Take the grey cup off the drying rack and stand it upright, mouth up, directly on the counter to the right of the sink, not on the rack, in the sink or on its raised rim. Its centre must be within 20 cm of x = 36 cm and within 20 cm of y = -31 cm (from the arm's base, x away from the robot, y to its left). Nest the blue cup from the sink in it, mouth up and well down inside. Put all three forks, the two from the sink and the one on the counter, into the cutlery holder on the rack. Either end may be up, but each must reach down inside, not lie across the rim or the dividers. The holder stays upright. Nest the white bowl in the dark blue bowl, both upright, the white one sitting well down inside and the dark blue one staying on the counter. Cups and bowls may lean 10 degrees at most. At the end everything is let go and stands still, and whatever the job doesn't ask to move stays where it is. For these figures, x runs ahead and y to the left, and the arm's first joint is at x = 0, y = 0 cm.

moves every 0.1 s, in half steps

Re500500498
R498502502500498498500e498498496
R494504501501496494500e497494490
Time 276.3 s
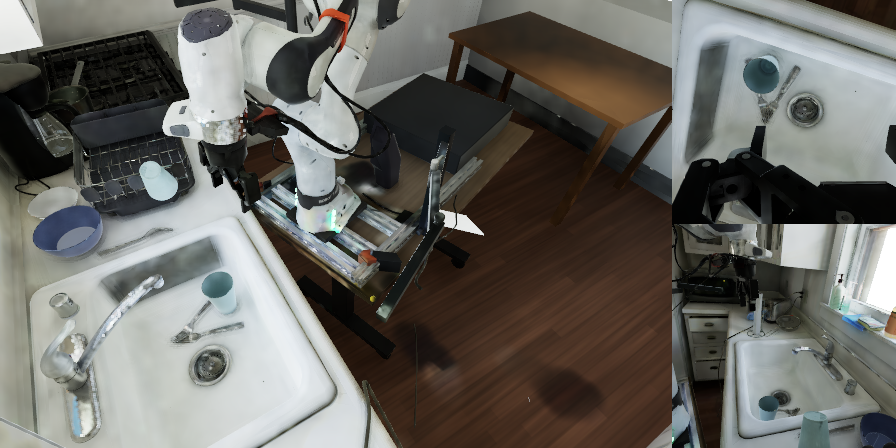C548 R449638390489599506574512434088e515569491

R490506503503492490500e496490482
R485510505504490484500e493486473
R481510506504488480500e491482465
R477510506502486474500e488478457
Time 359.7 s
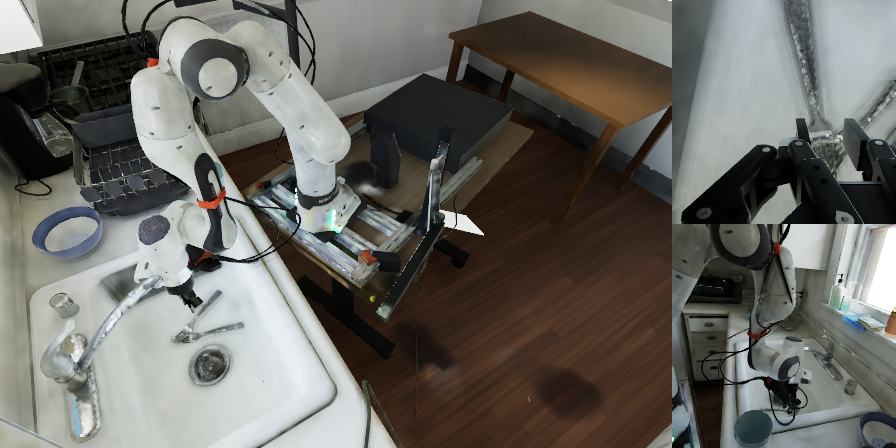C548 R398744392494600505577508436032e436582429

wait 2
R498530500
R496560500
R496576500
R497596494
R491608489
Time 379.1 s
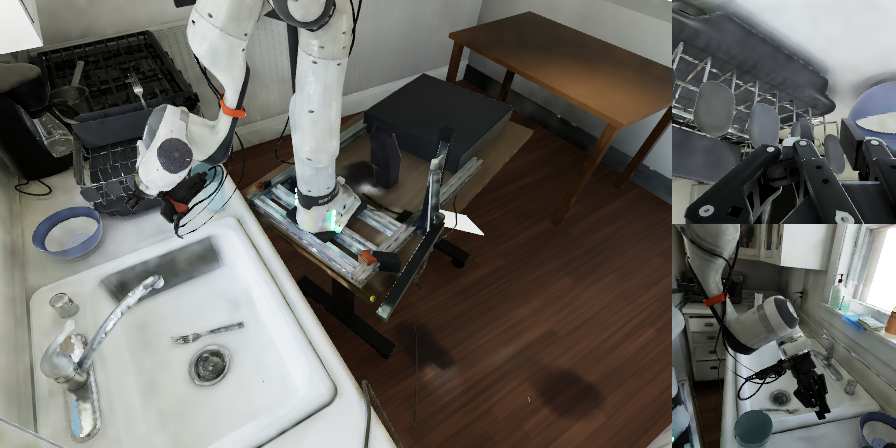C548 R367683439440570538459514410028e480558455

R547550424494480477500
R540542438496484482500
R542544436494482481500
R541546432494480481500
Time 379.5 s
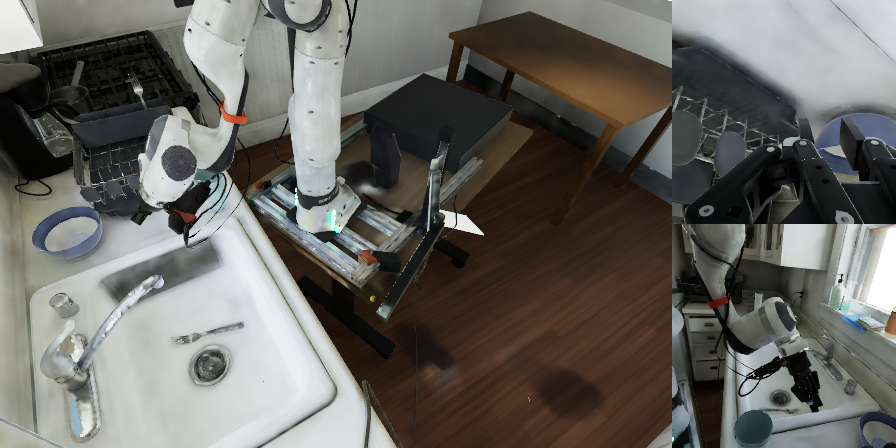C548 R372689430442575531468515406028e477558454

R543550424492478479500
R538540439496482482500
R538544437496482482500
R536546433494480481500
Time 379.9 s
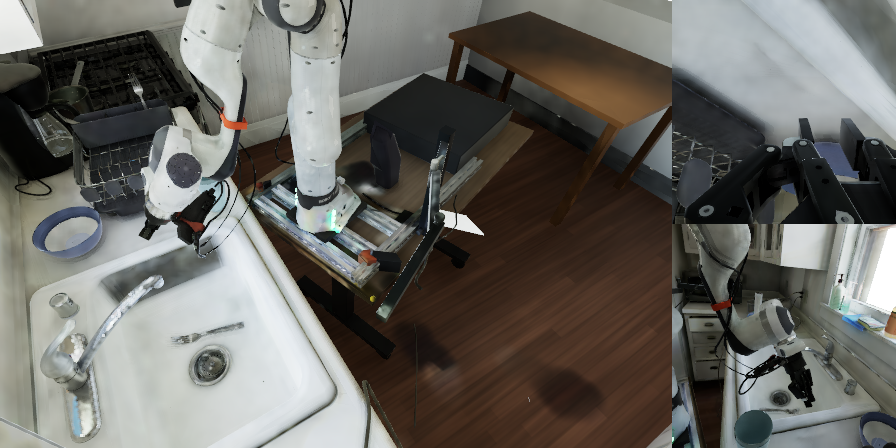C548 R377695421445580525478514404028e473559452

R539554423492478479500
R530542439494482483500
R530546439494482481500
R532552435494480479500
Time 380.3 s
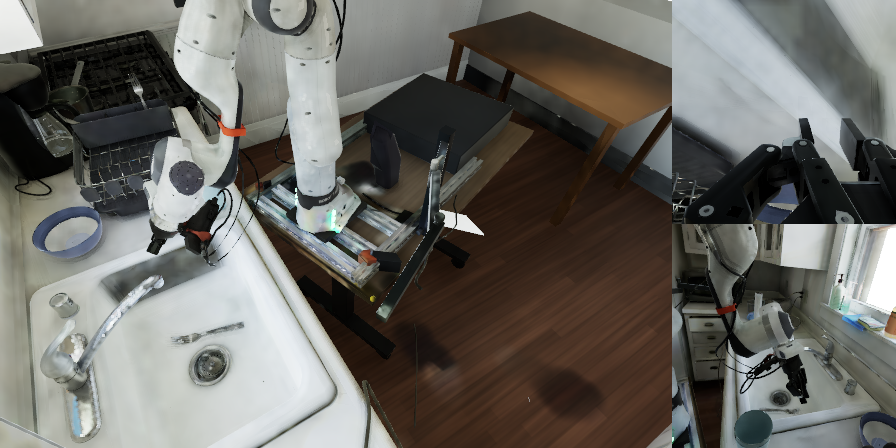C548 R381702412449584518487513402028e468560450

R537558427492476477500
R530548443494482481500
R532552443494482479500
R536556441492480477500
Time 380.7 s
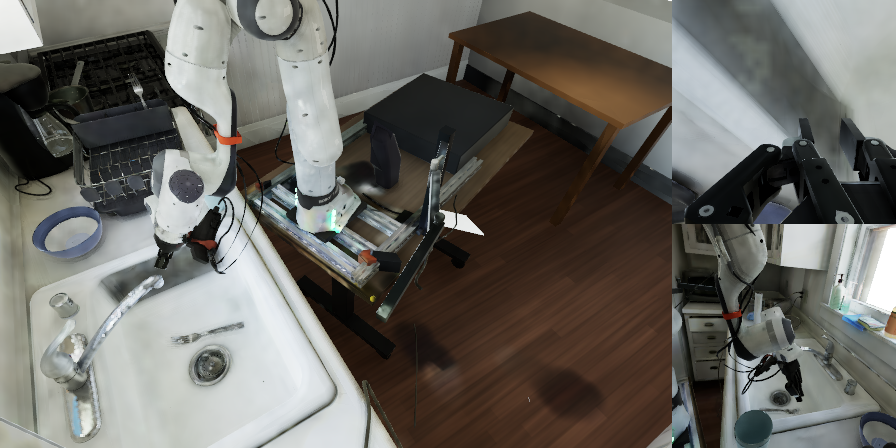C548 R386709404455589511496511401028e461562447

R540564434490476475500
R533552447492480479500
R533556449492480477500
R535560447490478477500
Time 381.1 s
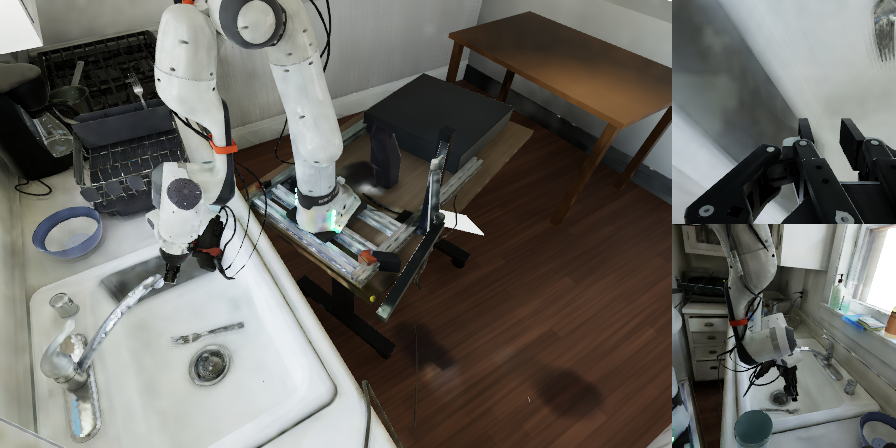C548 R391718398463593505506507400028e453566445

R542568442488476475500
R535556451490482479500
R535560451490480479500
R537562447490478477500
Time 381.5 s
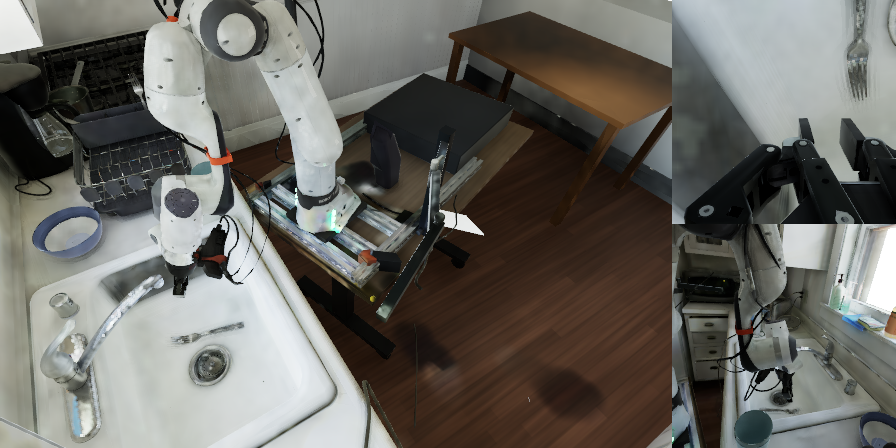C548 R396726393472596500513503401028e446570443

R539566445488476477500
R533556453490480479500
R530552457490482481500
R526544458490484483500
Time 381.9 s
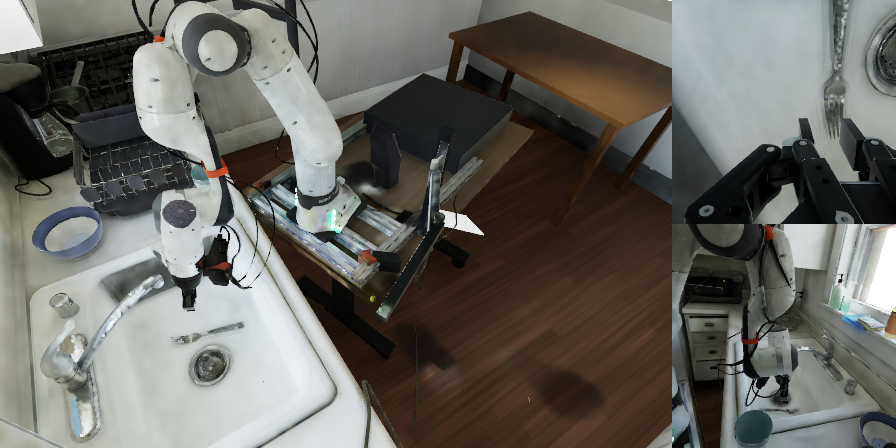C548 R402736387483598494524498403028e437577440

R522536462489486485500
R519528466489488485500
R515522469491490487500
R513516473491492489500
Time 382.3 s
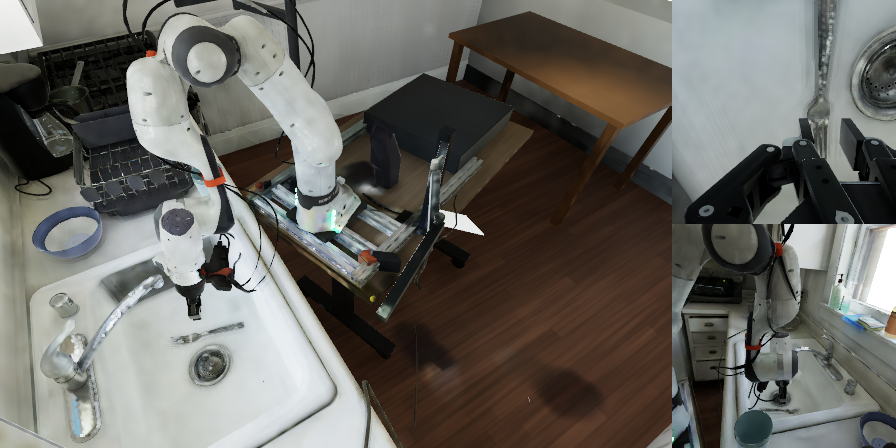C548 R405741383488599492528495404028e432582439

R510512477491494491500
R508510479493494491500
R508508481493494491500
R508506481493494491500
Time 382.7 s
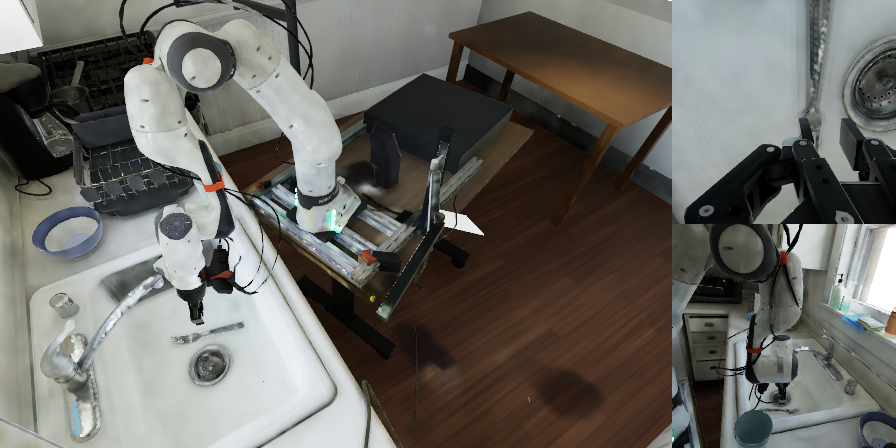C548 R407744381492599490531493405028e429585438

R505504484493496493500
R503498486492498495500
R501494488494498495500
R499492490494498497500
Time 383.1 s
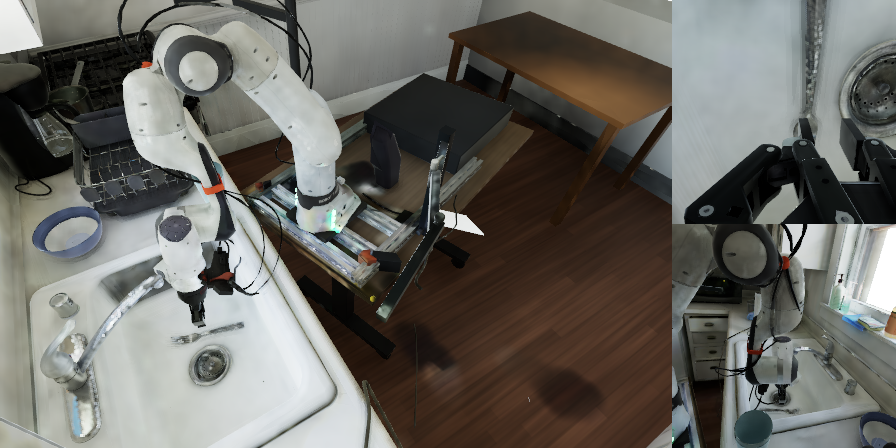C548 R408745381494599489532492405028e428586438

R499490492494498497500
R499490492
R499492494
R500494498
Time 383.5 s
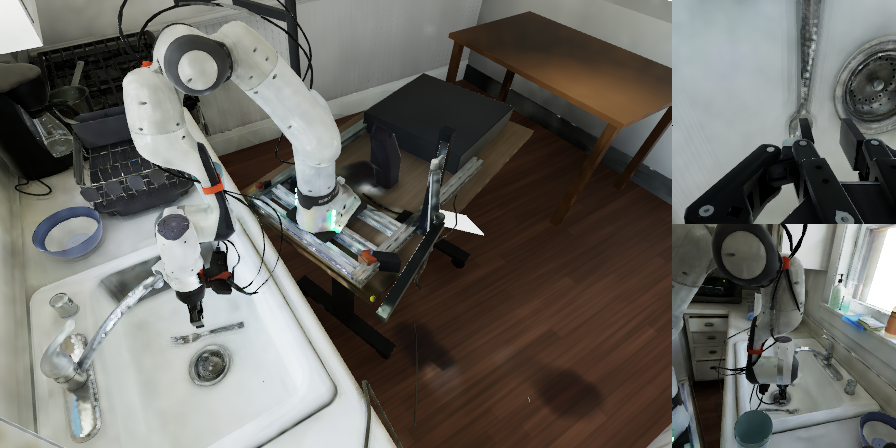C548 R407744379494599487532490406028e428586439

R504496500
R506498501
R506498503
R506500503
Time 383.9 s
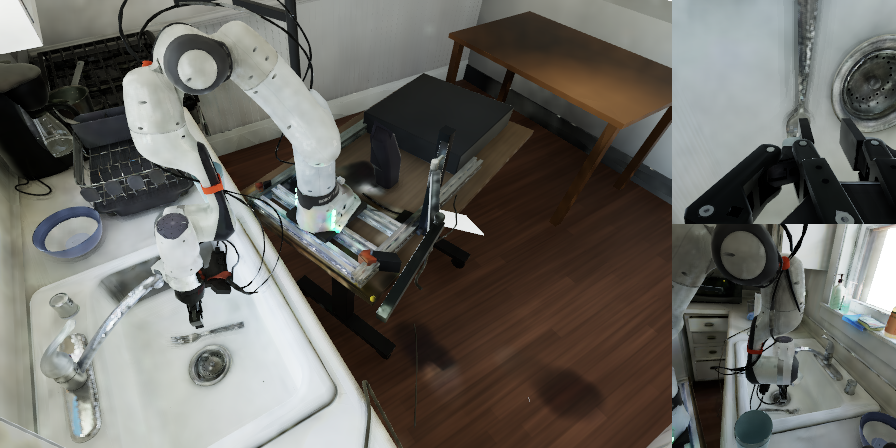C548 R407744379495599486532489406028e427586439

R504500504
R502498504
R502498502
hold
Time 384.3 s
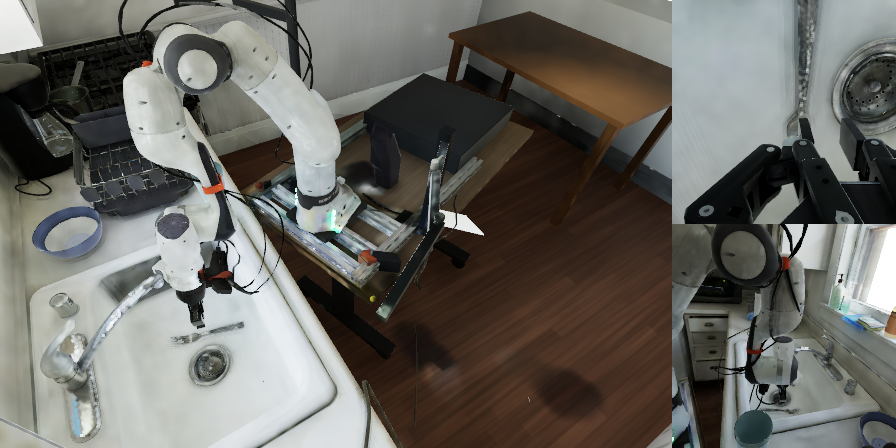C548 R408744379495599487532489406028e427586439

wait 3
R496528502
R496558504500502500500
R496572504
R494590495
